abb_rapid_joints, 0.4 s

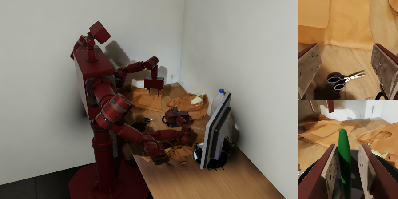R joints 134 -93 -89 -32 76 78 -98, 501 -26 109, 13 96 -24, 99 -14 -6, 19. L joints 34 103 -50 -68 -29 117 -108, 456 185 127, 0 0 -100, 86 -51 0, 52. Camera -256 -1452 1305, 31 76 -56, 93 -38 0
T_ROB_R: MoveAbsJ [134.0,-92.6,-89.0,-32.2,75.6,78.0,-98.0], vmax, fine, tool0;
T_ROB_R: g_MoveTo 19.0;
T_ROB_L: MoveAbsJ [34.4,102.7,-50.3,-68.2,-29.1,116.9,-107.7], vmax, fine, tool0;
T_ROB_L: g_MoveTo 51.6;

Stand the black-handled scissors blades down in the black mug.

T_ROB_R: MoveAbsJ [134.0,-89.7,-91.9,-41.8,73.0,85.4,-94.6], vmax, fine, tool0;
T_ROB_R: g_MoveTo 18.0;
T_ROB_L: g_MoveTo 51.7;
